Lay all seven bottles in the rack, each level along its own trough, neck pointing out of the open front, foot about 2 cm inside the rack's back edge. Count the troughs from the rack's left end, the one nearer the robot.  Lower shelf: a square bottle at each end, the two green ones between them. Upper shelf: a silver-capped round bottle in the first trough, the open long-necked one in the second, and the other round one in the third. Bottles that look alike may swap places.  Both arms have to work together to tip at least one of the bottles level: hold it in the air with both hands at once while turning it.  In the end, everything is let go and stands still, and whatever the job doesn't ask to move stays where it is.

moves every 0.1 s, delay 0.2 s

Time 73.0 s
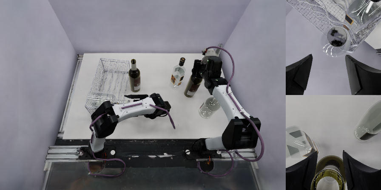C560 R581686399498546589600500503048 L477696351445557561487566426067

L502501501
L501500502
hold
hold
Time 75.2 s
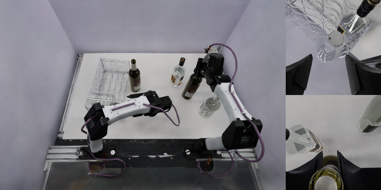C560 R580682396497553585599510497027 L484695350464571561507567426067

R472432490515504528490 L513493516498499472500
R475432495517503523490 L510491514499499476495
R473437496518503525490 L509489516500500475495
R473445497518503527490 L509491519499501474500
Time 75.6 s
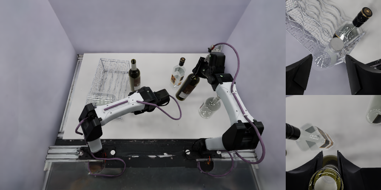C560 R576680393494556583596526490027 L486694352476578558520563425066

R471450497518504530490 L506490525499501471500
R467453496518504533490 L503487529500501469500
R465454497518504534490 L505487529501502469500
R465453498518504536490 L508488529501503469500
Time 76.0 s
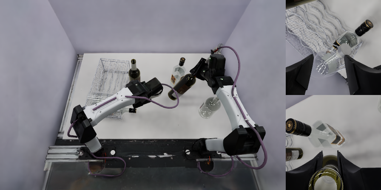C560 R572680389489554583589543483027 L485690359491581558536557426062

R465453498518505536490 L512488530501504469500
R465454498518505537490 L513486531502505469500
R464455498518505538490 L514483531503506468500
R465456499517506538490 L514480531504506467500
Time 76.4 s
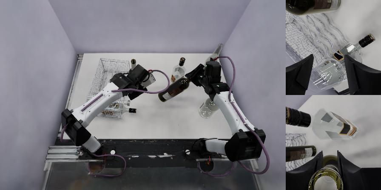C560 R565685385484554583575561475027 L483686368510581558552546428062

R465456500517507539490 L514478531505506467500
R465454502518507539490 L514477532506506467500
R467455505518509540490 L514475531506507466500
R469455507518511540490 L513474531507507466500
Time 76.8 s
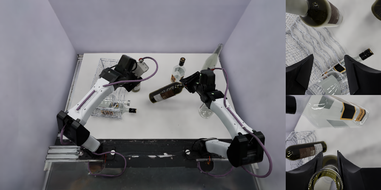C560 R558693381478553582557575466027 L482682378528575559563532430062

R468458509518511541490 L512472531507507466500
R467459509518511541490 L513471530507507466500
R468461508517509539490 L514474524506507471500
R470461510516508536490 L515480519505507476500
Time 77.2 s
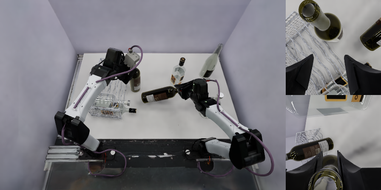C560 R551703377476552582536583458027 L480677388546563562570517431062

R473459512516506532490 L515487513504507482500
R476455513517505530490 L514490510503507485500
R480447515518504526490 L511492507503506488500
R481444515519503525490 L509495505502505491500
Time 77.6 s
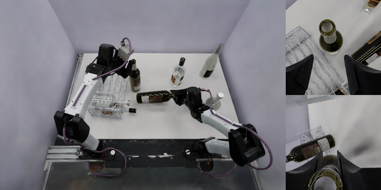C560 R546712373474552581520585452027 L481672393557552563572506430062

R481443516519502523490 L508496504502505493500
R480445515518502522490 L507497503502504494500
R480448514517501521490 L507497503503504494500
R481449513517501520490 L506496503503504494500
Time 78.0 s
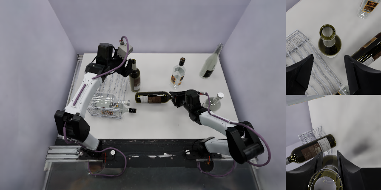C560 R545715373473551582513586451027 L482671394560549562571503429062

R482449513517501520490 L505496502503503495500
R482448514517501520490 L504495501502502497500
R482447515517501520490 L503496501502502498500
R482444516518501520490 L502497500
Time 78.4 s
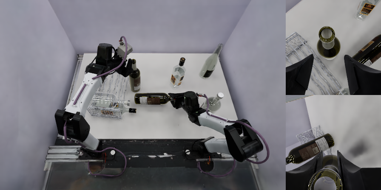C560 R544718371473552581511585449027 L483671395564547562569500428062

R483442517519501519490
R483440517519501519490
R483440517519501518490 L498502499
R483440517518501518490 L498502499
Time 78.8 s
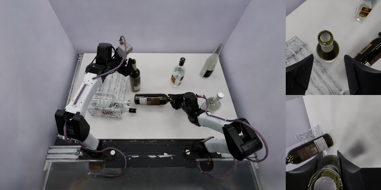C560 R543719371473553581510585448027 L484670395566544561568500427062

R484441517518500518490 L498501499
R485442517518500518490
R487444517518500516490
R489448515517500513490
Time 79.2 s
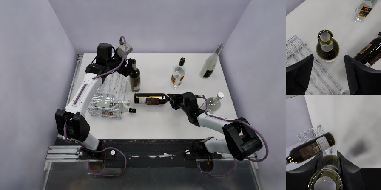C560 R542718371472551581507586449027 L484671395566544561568500427062

R491455513515500510490
R493462511513499508490
R495472508510499505490
R497483505507500503490
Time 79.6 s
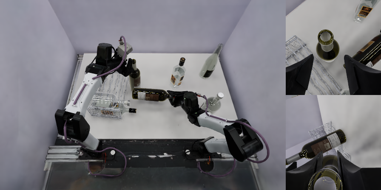C560 R540710373468542585499590456027 L484671395566544561568500427062

R500492503504501501490
R502498502
R502501501
R502503501
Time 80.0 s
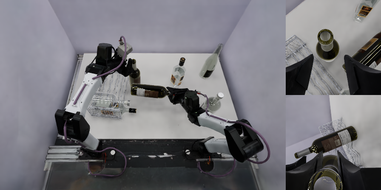C560 R539704375466534588495593463027 L483671395565545561568500427062

R502503500
R502503500
R501503500 L500498501
R501503500 L500498501
R501503500 L500498501
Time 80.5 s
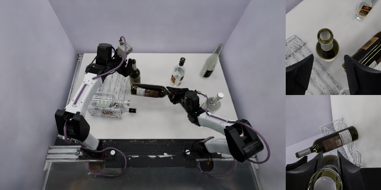C560 R539704375466533588495593463027 L483671395565545561568500427062

R500503499 L500498500
R500503499 L500498500
R501511499498500499490 L500498500
R501519498497500498490
R501532498497500498490
R502544497497501497490
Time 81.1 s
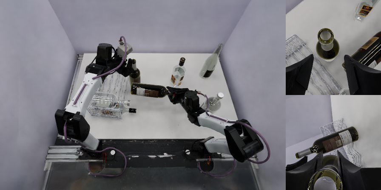C560 R539704375466533588495593464027 L483671395565545561568500427062

R501554495497502497490
R500555495498503497490
R496544497
R492532500503502501490
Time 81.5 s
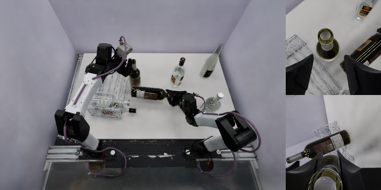C560 R539715375468537587497592460027 L483671395565545561568500427062

R487517503506502503490
R483508505507502505490
R481501507506502505490
R480494510505503505490
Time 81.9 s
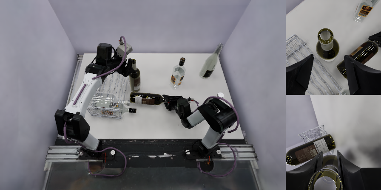C560 R536728375470539587500591459027 L483671395565545561568500427062

R486490511505503505490
R489492508503504504490
R493500505500504502490
R494507502498503500490
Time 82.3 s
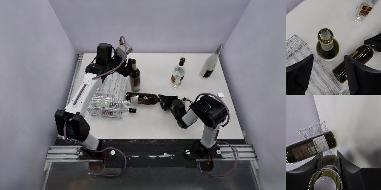C560 R528728376468534588498593464027 L483671395565545561568500427062

R494510501497503499490
R497513501496503499490
R498510500496501500490
R499507498496499500490
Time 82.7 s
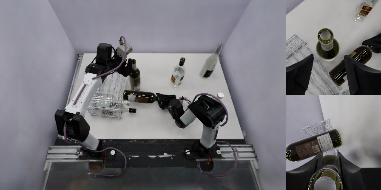C560 R525726377468531590496594466027 L483671395565545561568500427062

R500507498496499500490
R500507498497499500490
R501506499497500500490
R501506499
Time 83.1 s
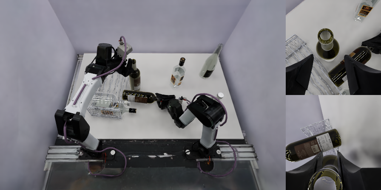C560 R524727377468531589496594466027 L483671395565545561568500427062

R501506499
R501506499
R501506499
R501505499
R501505499
R501503500
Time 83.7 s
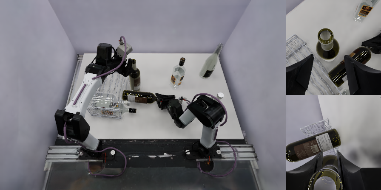C560 R524727377468532589496594465027 L483671395565545561568500427062

R501502500
hold
hold
hold
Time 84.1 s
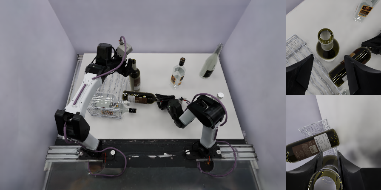C560 R524728377468533589496593464027 L483671395565545561568500427062

R493503503499502499490 L506507508
R486506506498504498490 L512515515
R475506507498504498490 L520524523
R468506506499504499490 L526535528
R467505504499503499490 L529539528497499501500
R469505504499504498490 L530535526
